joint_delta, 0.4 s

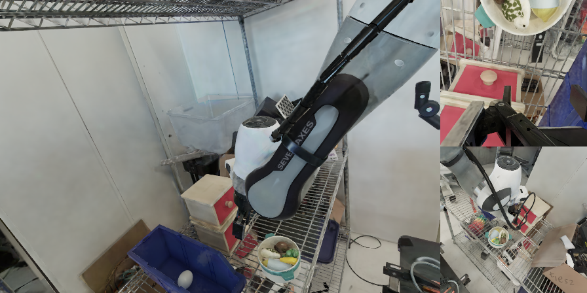R joints -6 32 5 -114 -3 165 -15, 698 -6 159, 34 3 -94, -26 96 -7, 68. Camera 349 346 615, 66 -66 -36, -75 -61 -25

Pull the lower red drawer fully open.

R477603493593540537545491
